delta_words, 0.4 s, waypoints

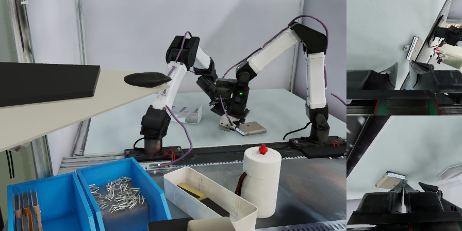R 257 501 1241, -4 97 24, -88 -15 46, 0. L 235 488 1347, 68 66 -33, 51 -74 -43, 31. Camera 534, 0 35 94, 100 0 0

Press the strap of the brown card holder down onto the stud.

R left 2 up 13 away 3 tipaway 1 tipleft 1 L left 1 down 2 away 1 tipaway 0 close 1
